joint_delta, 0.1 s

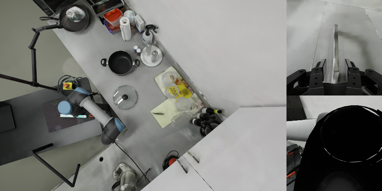R joints -259 -2 91 -75 -200 -84, 0 -491 -269, -85 -51 -9, 0 18 -98, 32. Camera 490 -398 1473, 7 7 -100, 79 -61 1

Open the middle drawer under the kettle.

R499500500497498498499
